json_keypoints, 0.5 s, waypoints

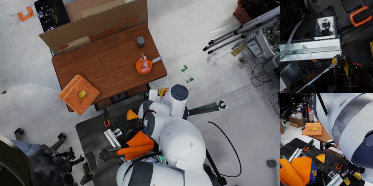R 225 -169 66, -12 9 -99, 89 -43 -14, 9. Camera 186 -17 1154, 16 -6 -99, -33 -94 0
{"arm": {"points": [239.4, -180.3, 184.4, 212.4, -163.2, 67.8, 238.5, -175.6, 63.6]}}

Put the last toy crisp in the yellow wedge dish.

{"arm": {"points": [259.6, -134.9, 196.1, 228.0, -129.1, 80.1, 244.7, -118.3, 77.8]}}
